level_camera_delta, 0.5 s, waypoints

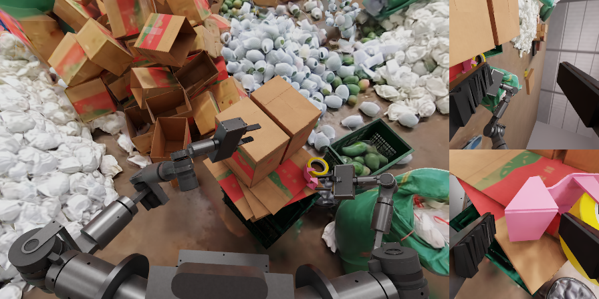R 479 1238 506, -77 60 19, 24 0 97, 58. L 108 803 521, 80 35 49, 30 -93 19, 60. Camera 2031, 1 87 49, 100 -1 0

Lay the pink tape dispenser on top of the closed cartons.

R494501502500499500499 L500500500500500500501
